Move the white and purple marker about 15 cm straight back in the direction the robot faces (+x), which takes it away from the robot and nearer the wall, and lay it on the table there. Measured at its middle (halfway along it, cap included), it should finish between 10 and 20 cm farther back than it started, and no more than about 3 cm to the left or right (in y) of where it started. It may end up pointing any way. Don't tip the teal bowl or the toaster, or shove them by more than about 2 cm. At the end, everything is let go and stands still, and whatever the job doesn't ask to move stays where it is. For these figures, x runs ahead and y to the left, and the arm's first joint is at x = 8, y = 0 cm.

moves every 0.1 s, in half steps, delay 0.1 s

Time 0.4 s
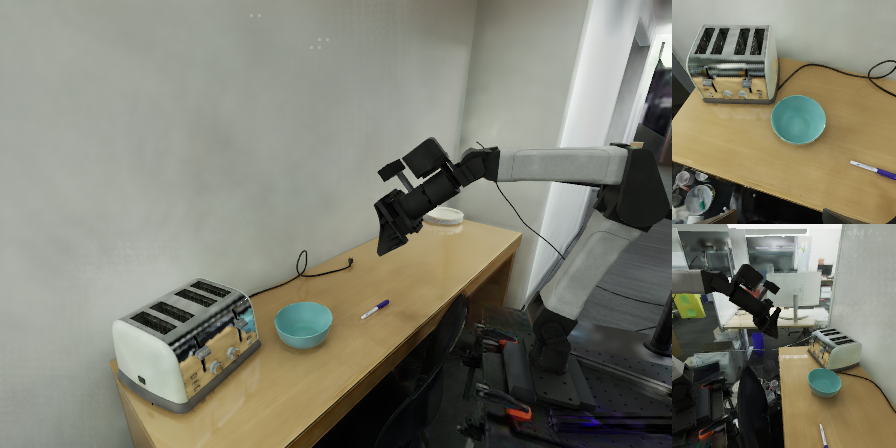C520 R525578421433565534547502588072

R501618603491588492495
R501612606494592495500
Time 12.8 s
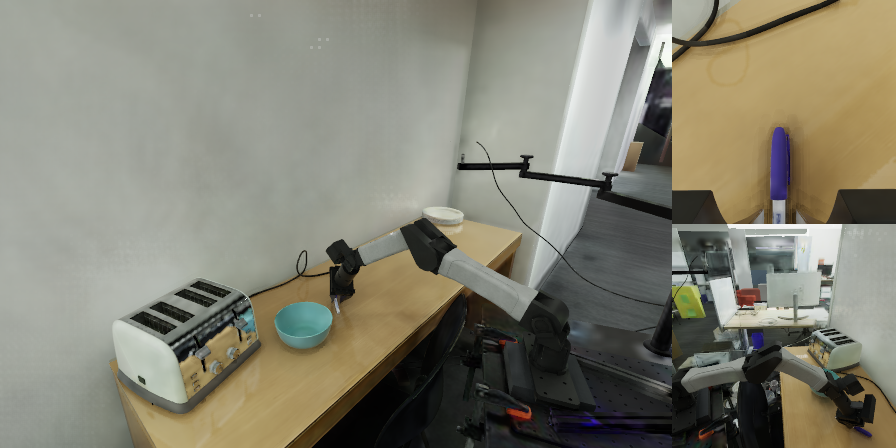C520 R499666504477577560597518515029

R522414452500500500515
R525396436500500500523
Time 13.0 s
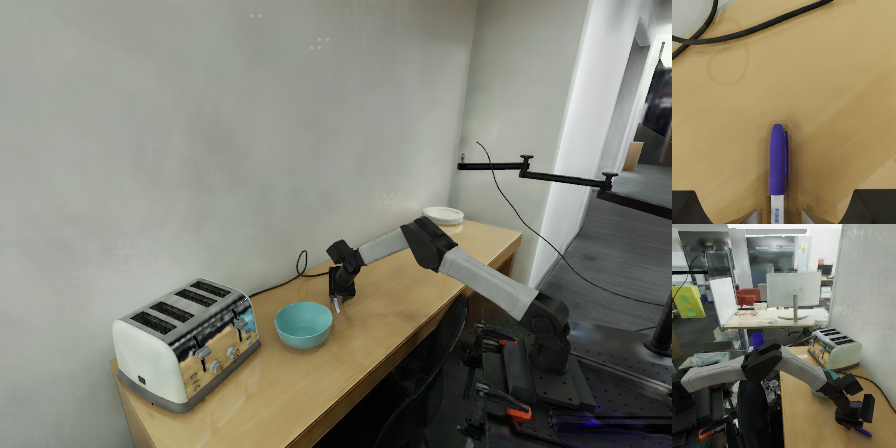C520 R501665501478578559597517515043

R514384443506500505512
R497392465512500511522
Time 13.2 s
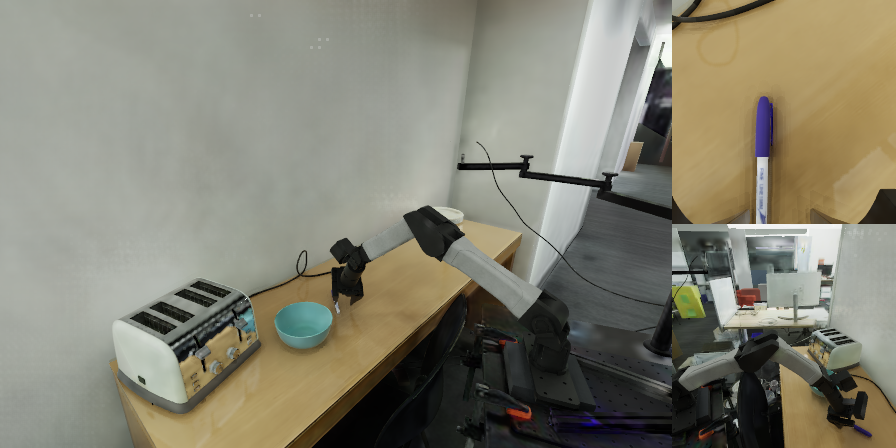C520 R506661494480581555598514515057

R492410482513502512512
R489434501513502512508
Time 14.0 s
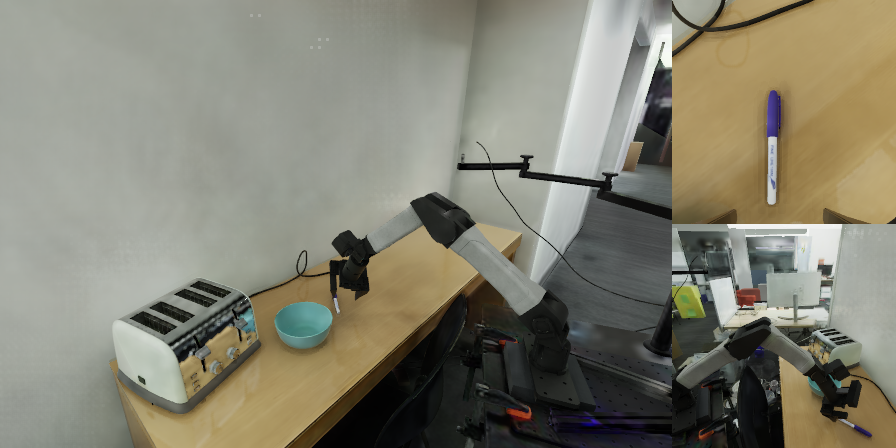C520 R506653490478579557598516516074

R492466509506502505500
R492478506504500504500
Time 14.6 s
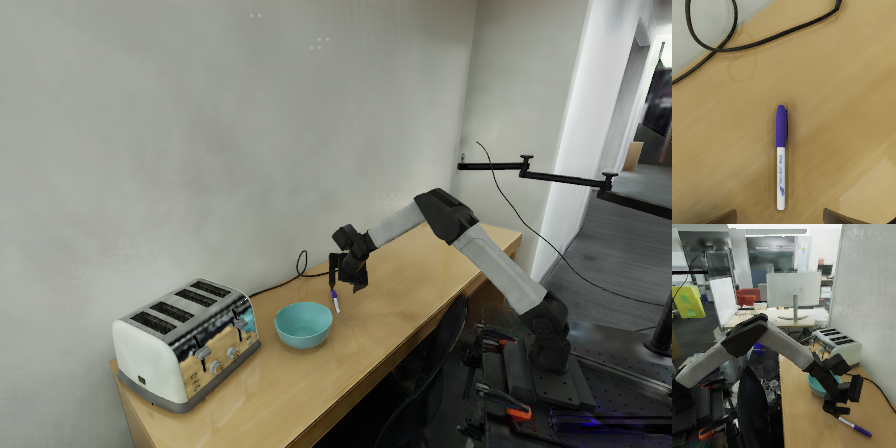C520 R505647491476576560597518515074

R504508496
R504508496
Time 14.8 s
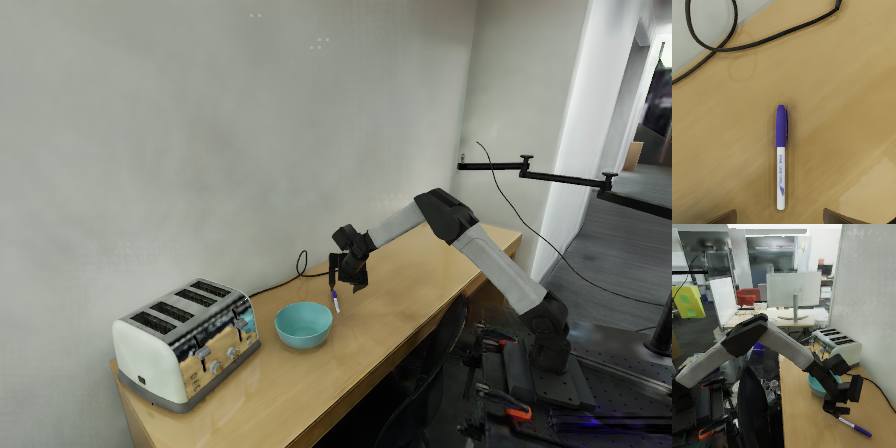C520 R505647491476576560597518515074

R503508497
R503506497
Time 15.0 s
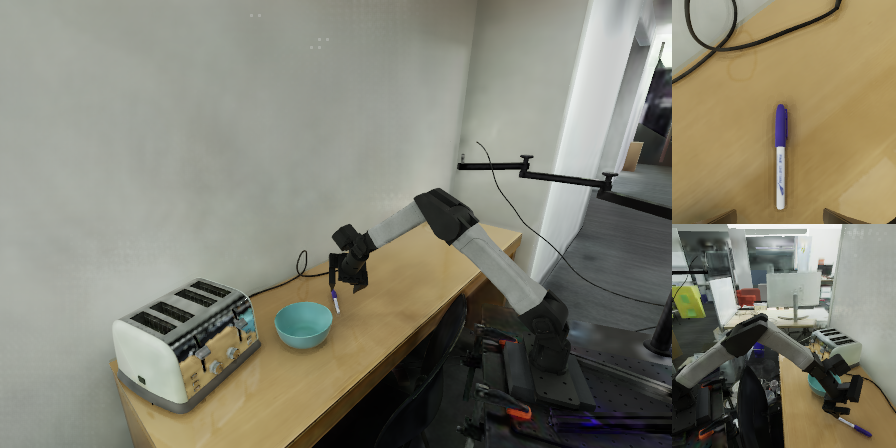C520 R505647491476576560597518515074

R503506497
R503506497
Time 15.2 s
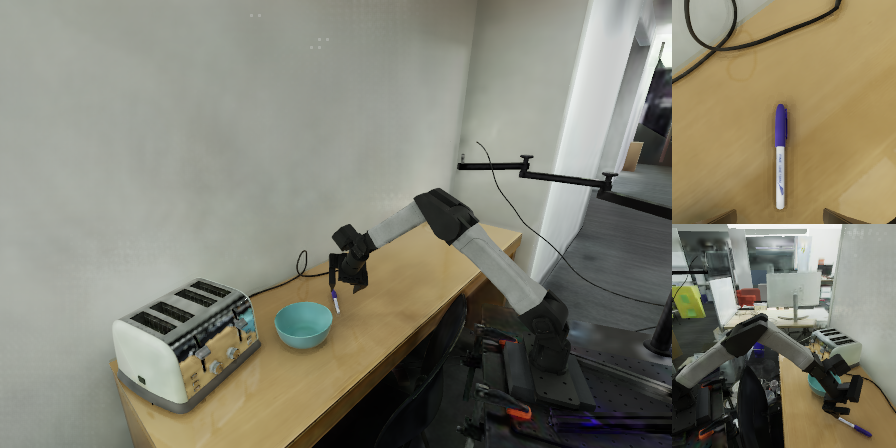C520 R505647491476576560597518515074

R503506497
R501506499
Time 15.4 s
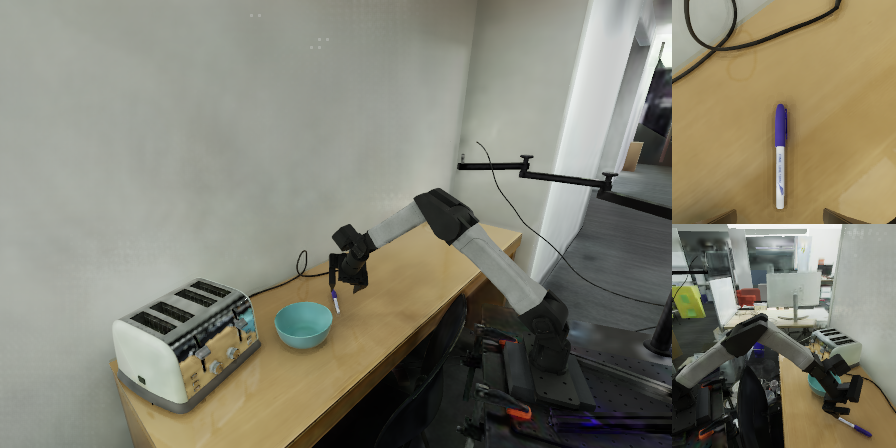C520 R505647491476576560597518515074

R501504499
R501504499
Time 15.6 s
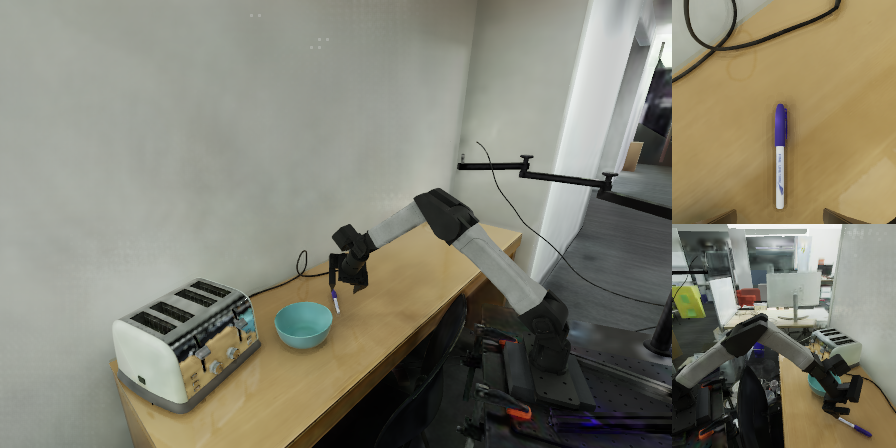C520 R505648491476576560597518515074

R501504499
R501504499
R501504499
R501504499
R501504499
done
